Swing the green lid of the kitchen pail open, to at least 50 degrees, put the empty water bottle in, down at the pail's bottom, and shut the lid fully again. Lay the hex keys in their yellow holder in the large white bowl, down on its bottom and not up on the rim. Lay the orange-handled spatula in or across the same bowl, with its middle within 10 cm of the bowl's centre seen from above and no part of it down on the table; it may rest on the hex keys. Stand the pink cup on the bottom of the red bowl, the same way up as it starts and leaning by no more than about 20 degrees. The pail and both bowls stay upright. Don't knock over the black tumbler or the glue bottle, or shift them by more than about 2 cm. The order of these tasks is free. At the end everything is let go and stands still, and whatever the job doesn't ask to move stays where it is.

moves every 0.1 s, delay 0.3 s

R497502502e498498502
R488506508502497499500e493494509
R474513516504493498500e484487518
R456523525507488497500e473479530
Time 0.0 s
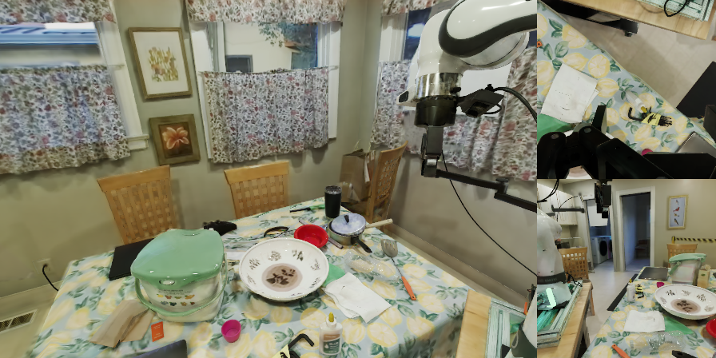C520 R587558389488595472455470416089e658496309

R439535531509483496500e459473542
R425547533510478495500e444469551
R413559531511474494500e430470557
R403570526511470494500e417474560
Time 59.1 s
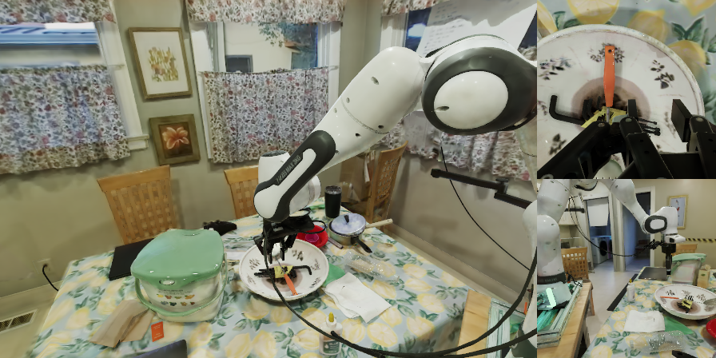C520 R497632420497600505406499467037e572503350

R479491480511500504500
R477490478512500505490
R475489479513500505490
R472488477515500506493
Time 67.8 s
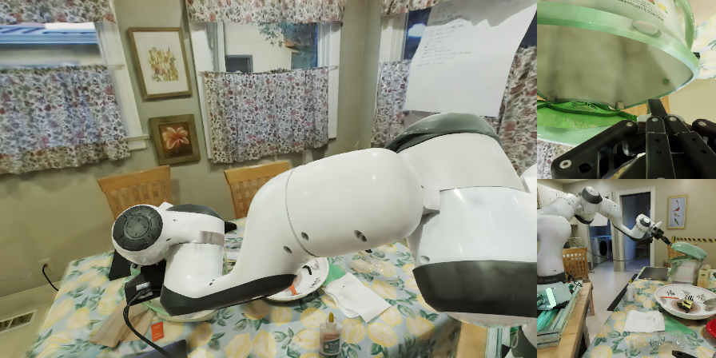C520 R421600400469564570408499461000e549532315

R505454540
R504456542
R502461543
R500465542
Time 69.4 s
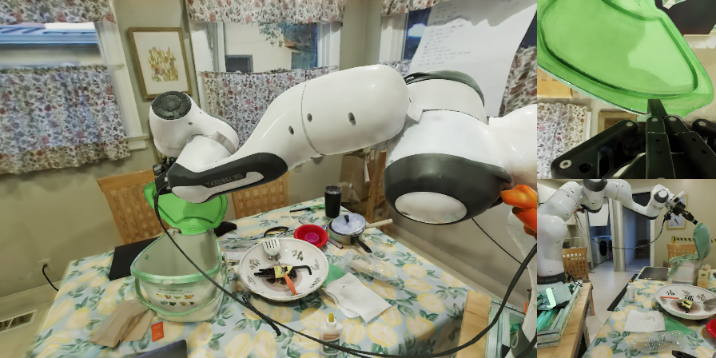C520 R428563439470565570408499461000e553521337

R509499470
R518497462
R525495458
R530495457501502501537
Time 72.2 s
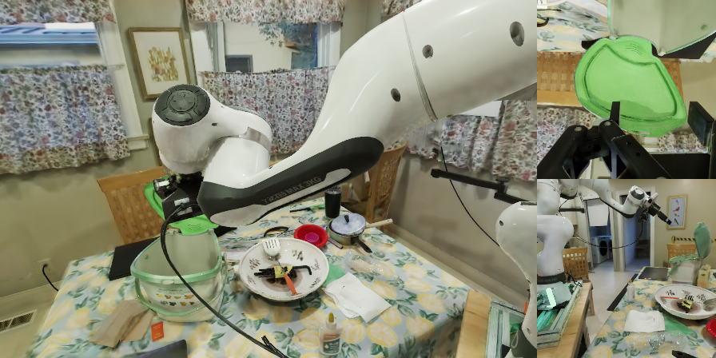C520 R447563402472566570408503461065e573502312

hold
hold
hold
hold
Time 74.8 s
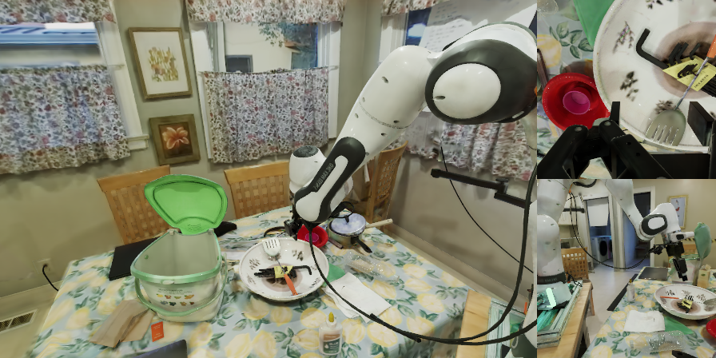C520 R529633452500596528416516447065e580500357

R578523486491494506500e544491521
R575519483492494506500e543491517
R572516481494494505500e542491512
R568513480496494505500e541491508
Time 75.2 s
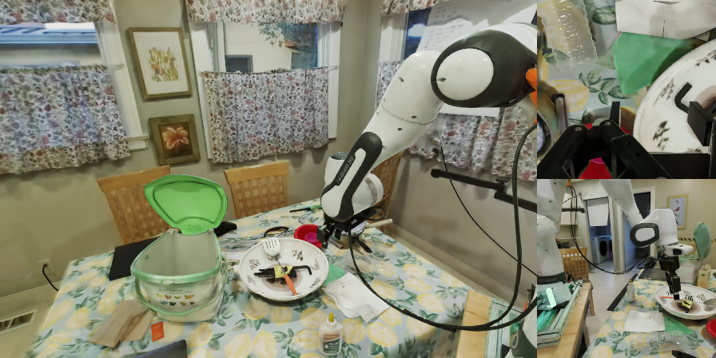C520 R551641451497598518419508442065e590498365

R564511479497494504500e538492505
R561509478498495503500e536492502
R557507477499495503500e533493499
R553506477499496502500e529493497
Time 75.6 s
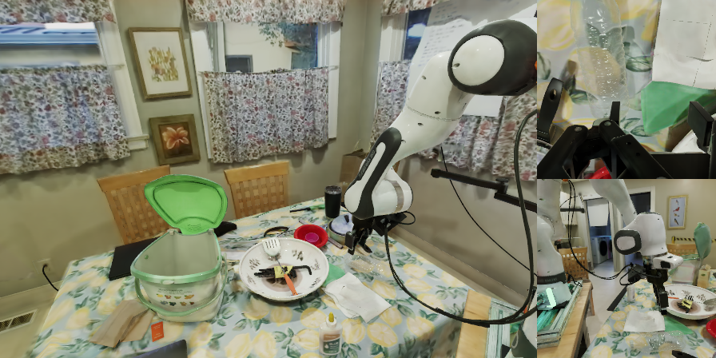C520 R575647446492599512423501436065e603495370

R549505478499496502500e526494495
R544504479500497501500e523494494
R539503481e519495494
R534502482500498501500e516496494
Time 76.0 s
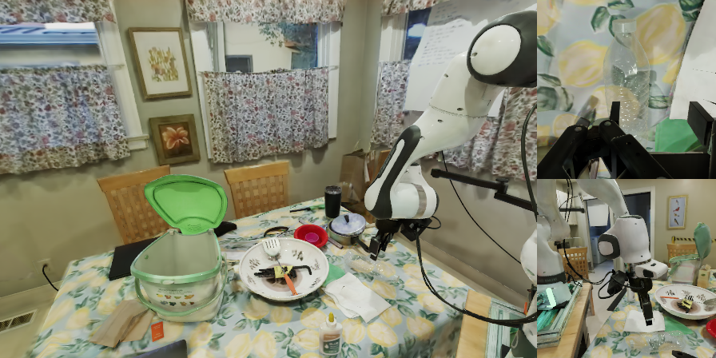C520 R589649441490599511427500432065e611494370

R528502485e513496495
R521501488e510497496
R515501492500500501500e507498497
R509501495e505499499
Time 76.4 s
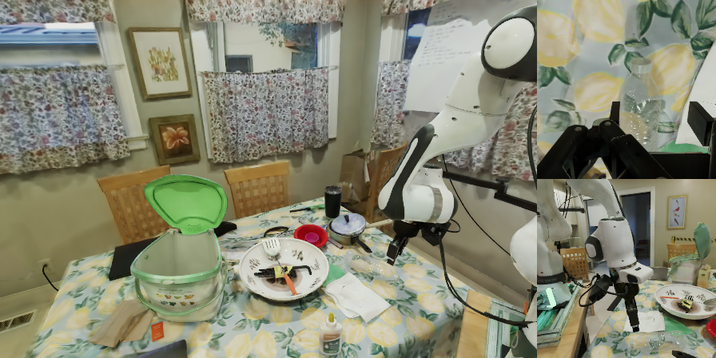C520 R601650435490599511429500429065e616492368

R506501497
R504501498
R504501499
R505501499
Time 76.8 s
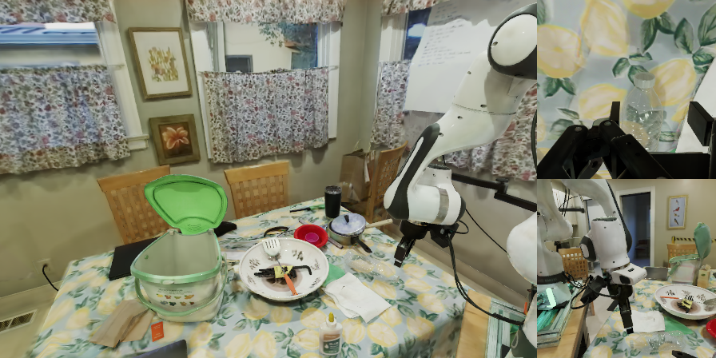C520 R603650433490599511430501428065e618492367

R505502499
R505502499
R503501499
hold
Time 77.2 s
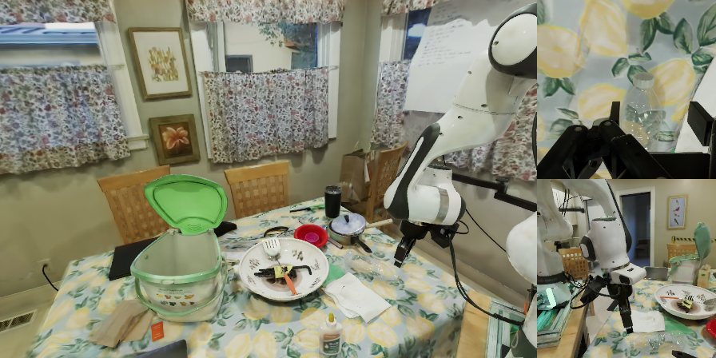C520 R604650433489599511430501429065e618492367

hold
R498501500
hold
hold
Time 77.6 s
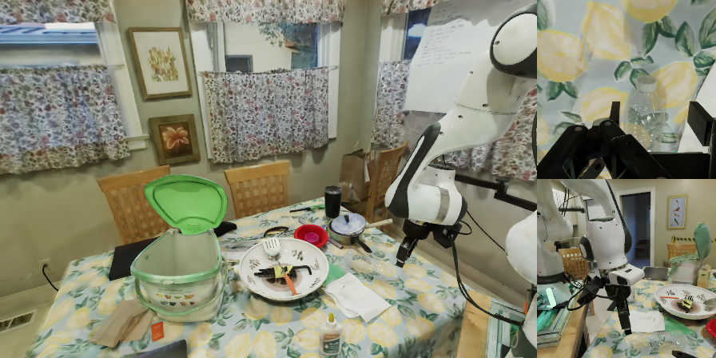C520 R605650433489599511429500429065e619492368

hold
R499510501
R498518502
R496531503500499500492
R496539506500499500492
R496542509500500500495
R496540511
R496535512
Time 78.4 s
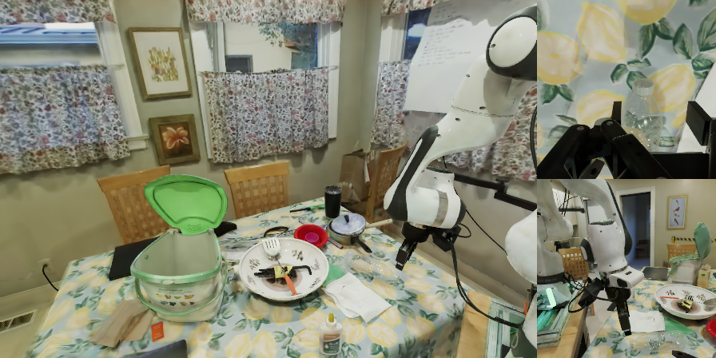C520 R604654432489599511430500429056e619494372

R496529511
R497524511
R498519510
R498516509
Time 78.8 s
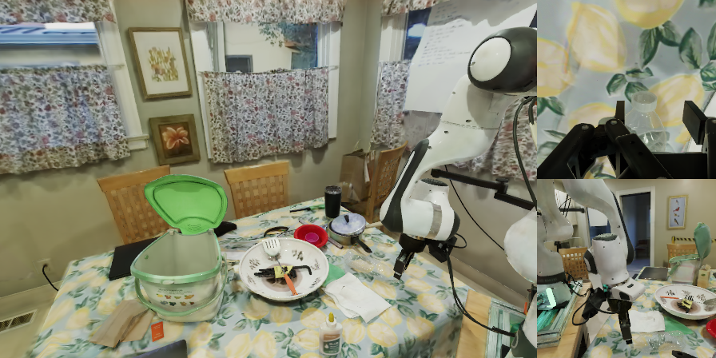C520 R603663432489599510430500429057e620500381

R498515508
R498515508
R498514508
R499513507
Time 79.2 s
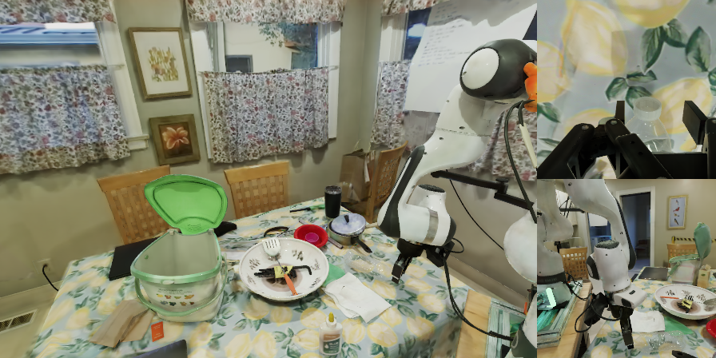C520 R603667433489599510430500429057e621504386

R499511507
R499509507
R499508507
R499506507
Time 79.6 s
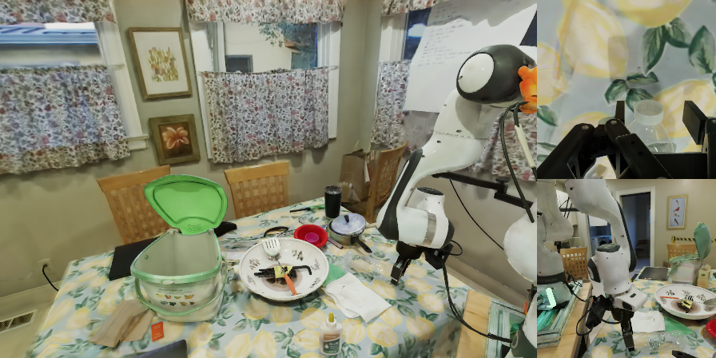C520 R603669433489599510429499429057e621506388

R499506506
R500505506
R500505506
R500505505
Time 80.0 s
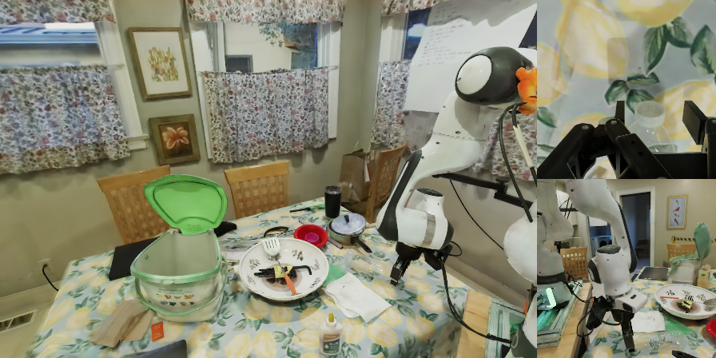C520 R602670434489599510429499429057e621506389

R500504503
R500503502
hold
hold
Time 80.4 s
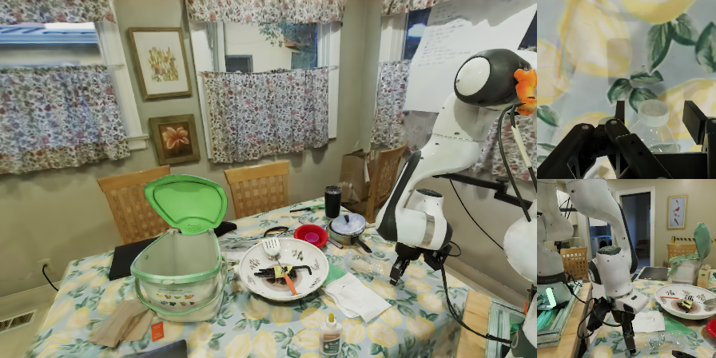C520 R603671435489599511429500429057e621507390

hold
hold
hold
hold
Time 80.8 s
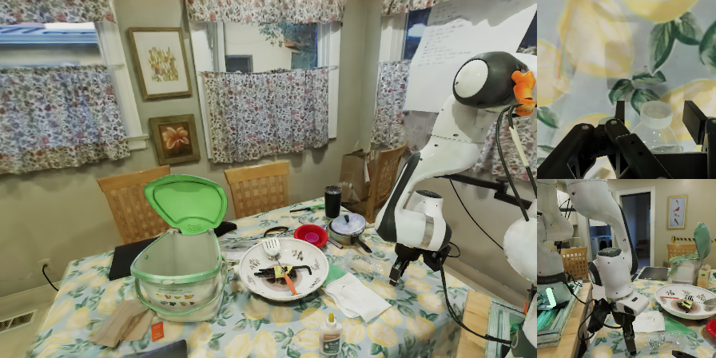C520 R602671435489599511429500429057e621508390

hold
hold
hold
R500499499
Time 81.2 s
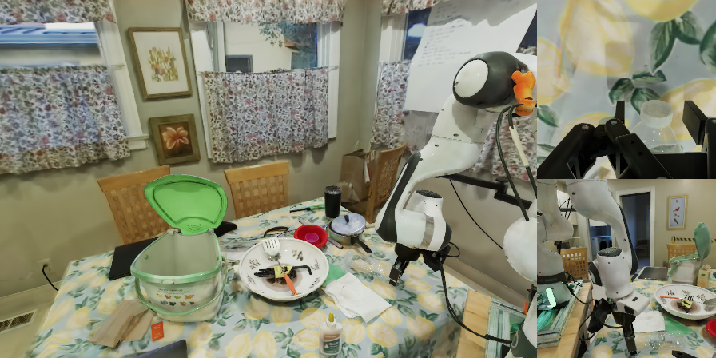C520 R602671435489599511430500429057e622508390

R500499499
R500499499
R500499499
R500499499
R500499499
R500499499
R500499499500500500460
R500498498500500500460
R500498498500500500460
R500498499500500500460
R500498499500500500466
R500498500500500500473
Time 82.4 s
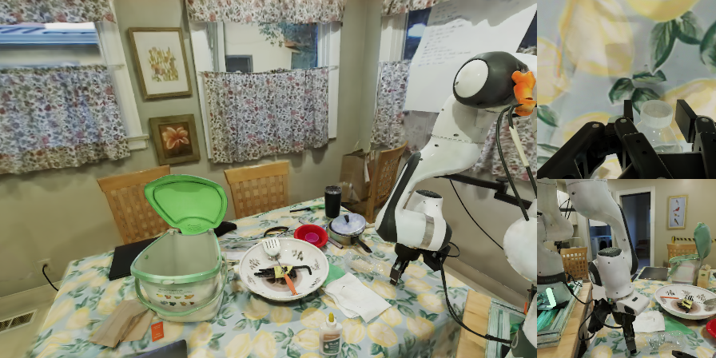C520 R602671435489599511430500429034e622508390

R499488500500500500473
R499477500500500500473
R494460503499498499490
R488446504497496498490
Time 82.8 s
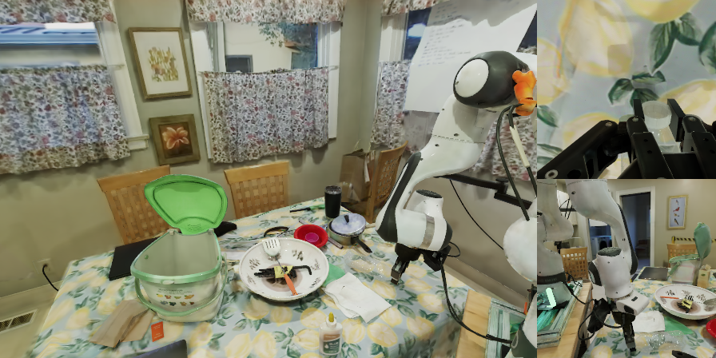C520 R603671435489599511430500429027e621507389

R481436506495494497490
R475430507495493496490
R473429507495493496490
R476432506495493496490
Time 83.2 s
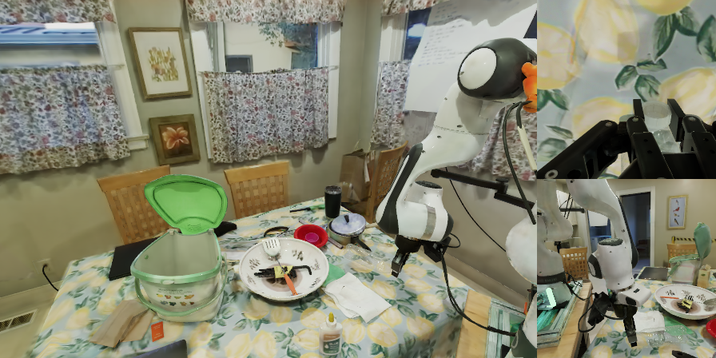C520 R602660438491599510432501426027e617500379

R483444505495494497490
R488455507496496497490
R494473506497498498490
R497487505497499499490
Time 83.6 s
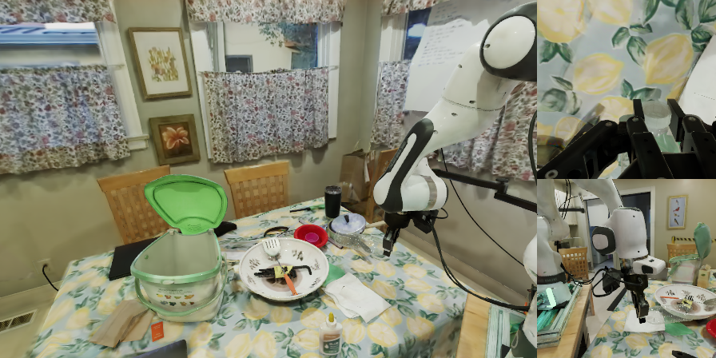C520 R593640440494600506439501421027e613490363

R498497503497499499490
R499501503497499499490
R498501504
R498501504
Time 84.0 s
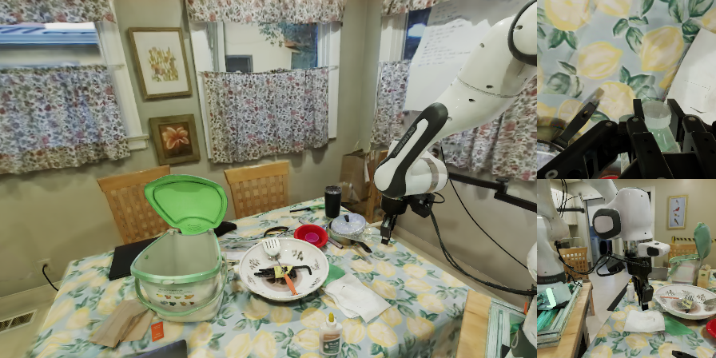C520 R592633440495600506440501420027e615487356

R498501505
R498501505
R499503504
R500503502
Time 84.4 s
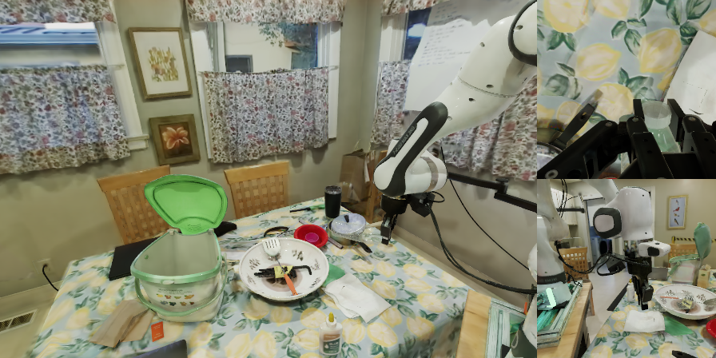C520 R592633440495600504440500420027e615487357

R500503501
hold
hold
hold
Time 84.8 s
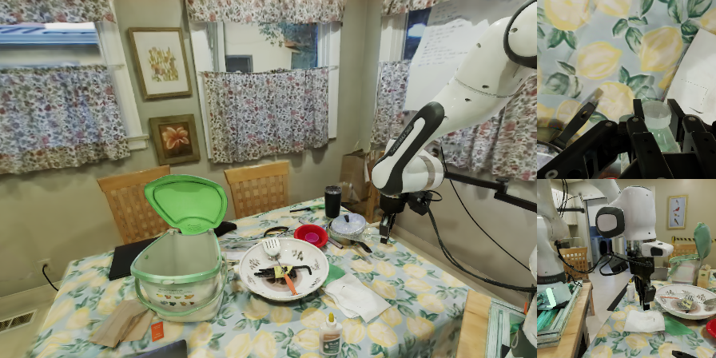C520 R592634441496600503441500420027e614488358

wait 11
R499498499e501499498
R496497500501496499490e500499498
R490497500501492498490e499499497
R483495500502487496490e497499497
R476494500502482495490e495500497
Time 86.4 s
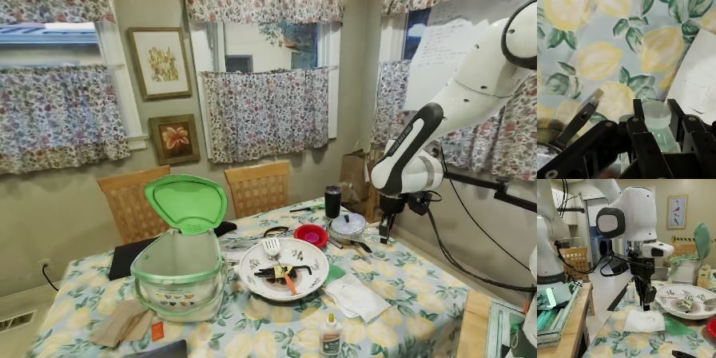C520 R592633442496600503441500419027e614488358

R470492501503477493490e493500497
R465490501504473492490e492500496
R461488501505470490490e492500496
R459486501505467488490e491500495
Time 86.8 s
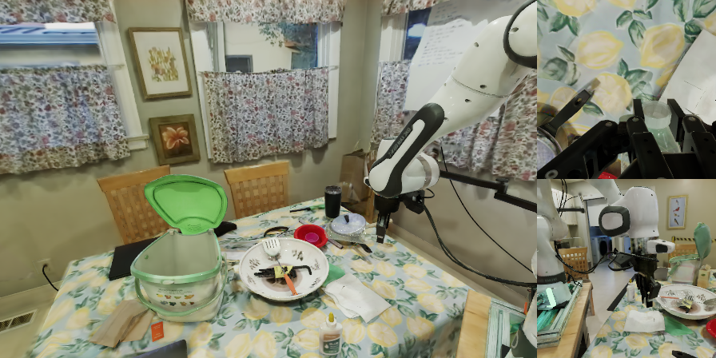C520 R587632442499600505452504412027e613488357

R456483501506464487490e491500494
R451481500508462486490e490500494
R447479500509459485490e490500493
R443476498511457483490e489500492
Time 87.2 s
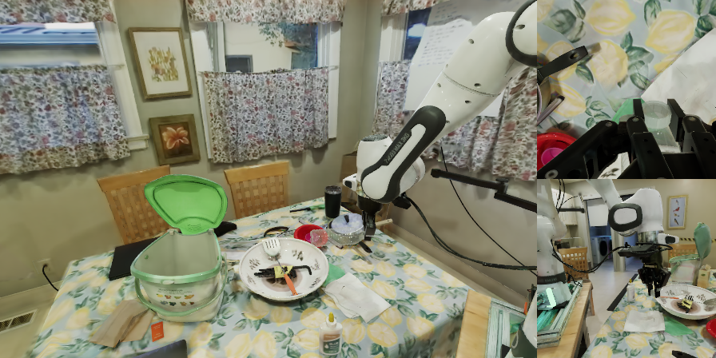C520 R573628442507599514489515402027e610488355

R440474498513456482490e489500492
R436471497515456482490e489500491
R433468495517456482490e489500491
R429465493518456483490e490500490
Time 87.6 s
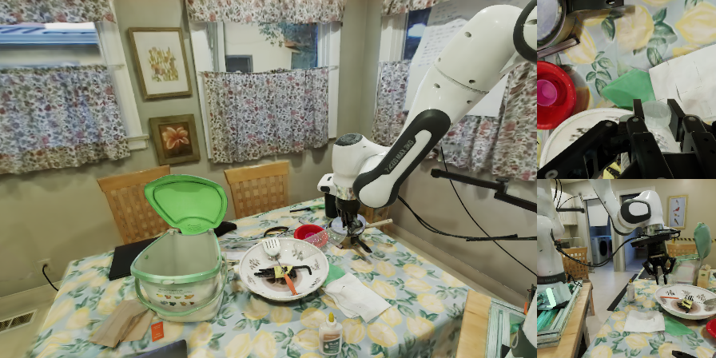C520 R555621442512594531535525410027e607487353

R426462490520456483490e490500490
R424460486522457484490e490500490
R422458482523458484490e491500489
R420456477524459486490e491500489
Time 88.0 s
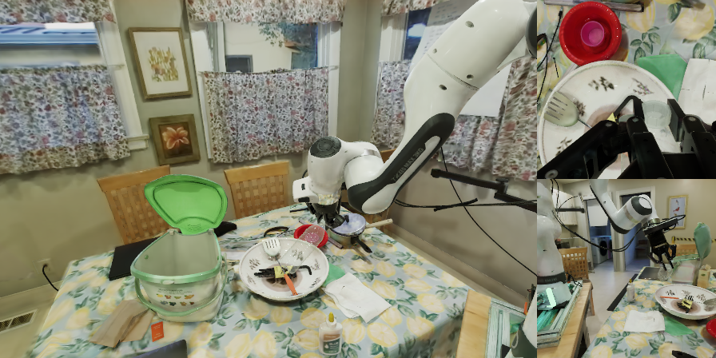C520 R534611439507585553575530442027e605487349

R419455472525461487490e491500490
R421454468525463489490e492500490
R423455463525465490490e492500490
R427456459524467491490e493500491
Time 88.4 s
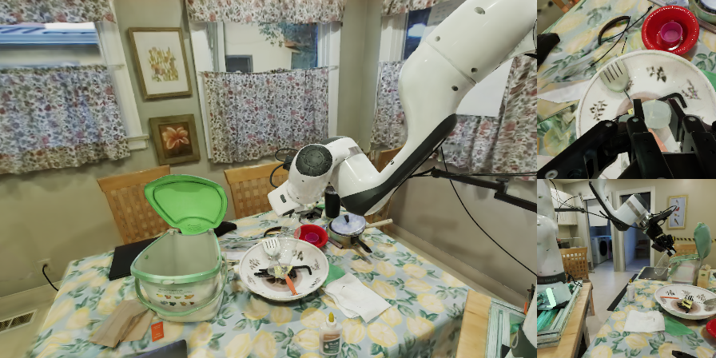C520 R509597432489569572595528488027e603487345

R431458456524469493490e493500491
R437461455522472494490e494501492
R444464455520475496490e494501493
R451469457518478497490e495501493
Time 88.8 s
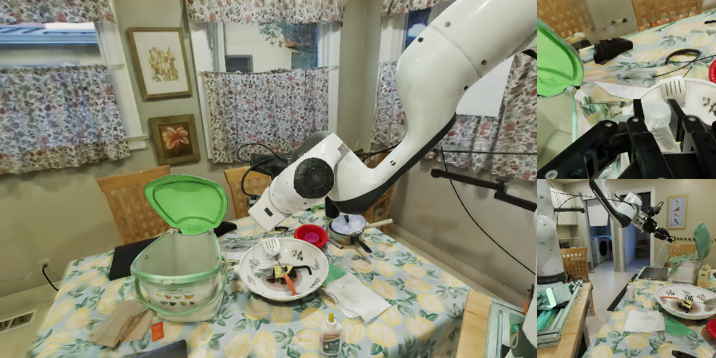C520 R486583420466550579594518529027e602487342

R458473461516481497490e495501494
R466479466513485498490e495501496
R474486473510489498490e495501497
R482493481507492498490e495501498
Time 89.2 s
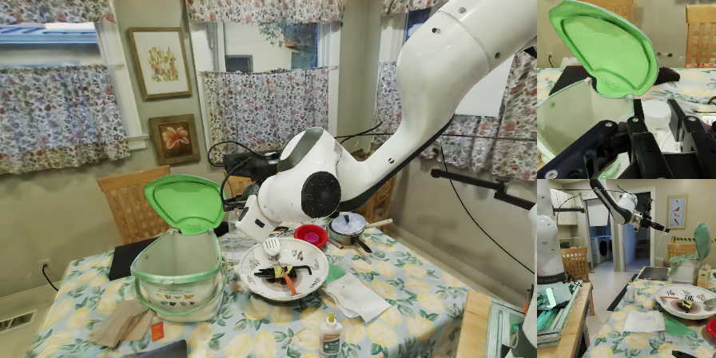C520 R472572409449537578585508552027e601486340

R490499489504496498490e496501499
R494503495502498499490
R496504497
R497505497
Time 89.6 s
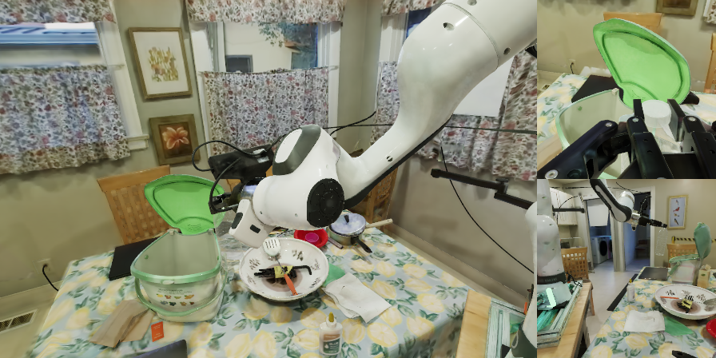C520 R465566401441530575579502562027e601486339

R497505497
R497506497
R497506497
R497506497
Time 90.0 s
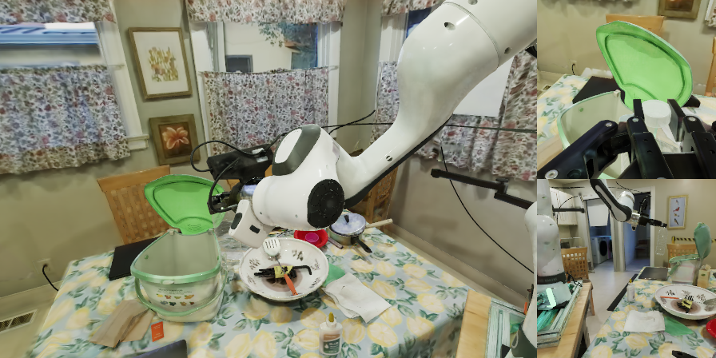C520 R464565401440529574578501563027e601486338

R498506498
R498505500
R499503501
hold
hold
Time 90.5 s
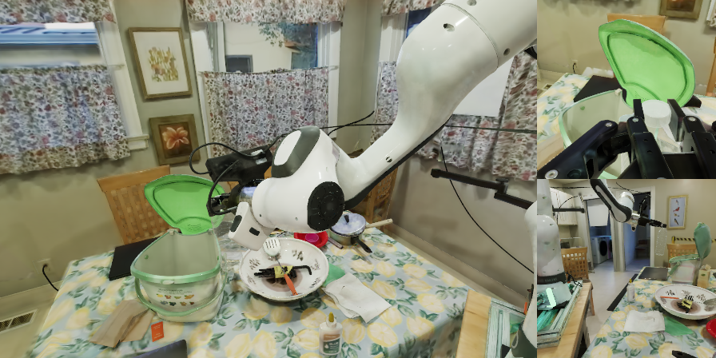C520 R464566400440529574578500563027e600486338

hold
hold
hold
hold
hold
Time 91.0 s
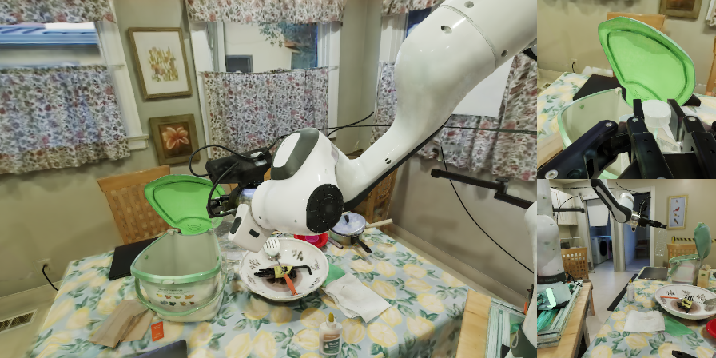C520 R464567400440529574578500563027e600487339

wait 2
R491501504
R482501509
R470501515
R461502521
R458504522
R454506523
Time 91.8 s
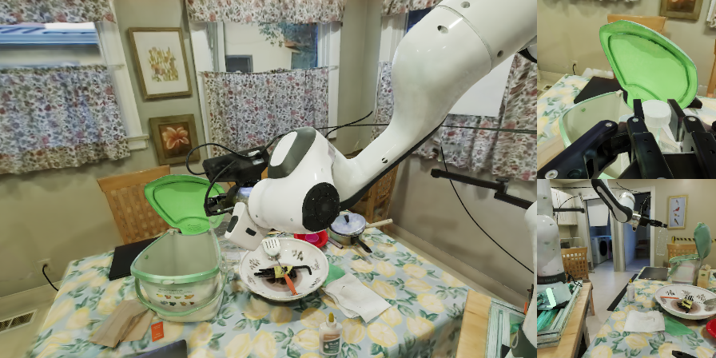C520 R461566401440528575578501563027e597488340

R452506523499498497490
R450506523499498497490
R449505524498498497490
R449505524498499497490
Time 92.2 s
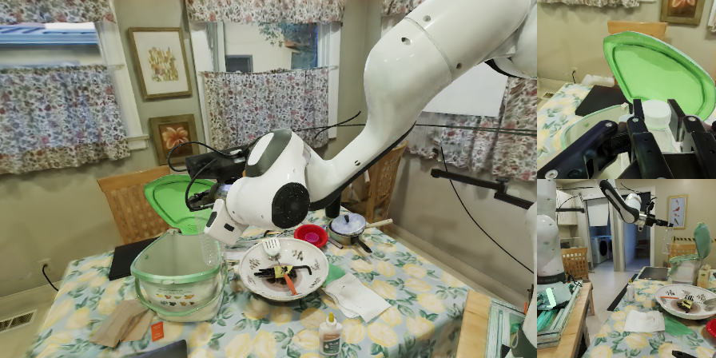C520 R449566408440527575578501562027e587492343

R448505524498499497490
R448506523498499497490
R447507523498498497490
R447508523498498497490
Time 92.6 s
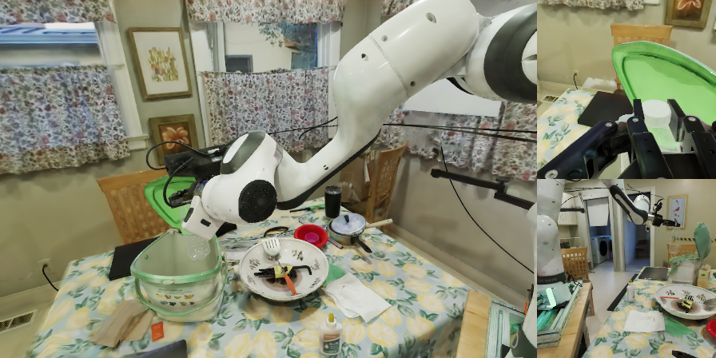C520 R437566415440526576579501562027e577498347

R453519521498498497490
R458529519498498498490
R465534516498497498490
R473541513498497498490
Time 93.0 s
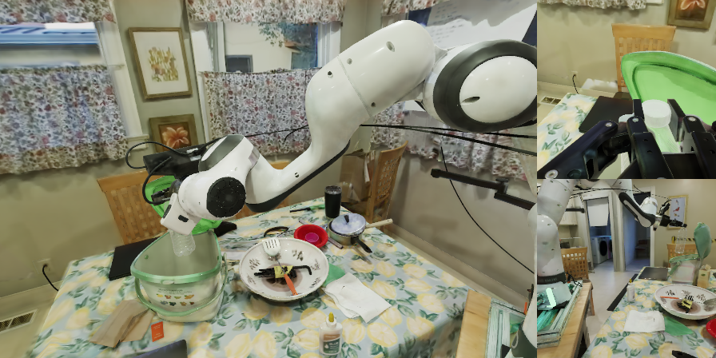C520 R424568421441527576579500561027e567508351

R479543510498497498490
R484541508498498499490
R486541506
R487542506
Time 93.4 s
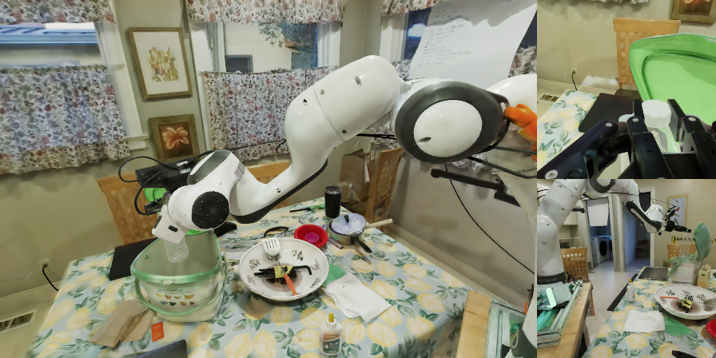C520 R418580426441529576579499561027e559517354

R488539506
R488541507
R488542508
R489540507
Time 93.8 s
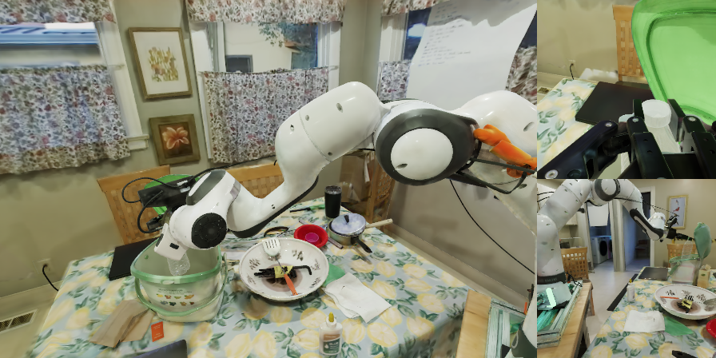C520 R416593428442530575579499561027e555526356

R489541508
R489539508
R489536507
R490526506
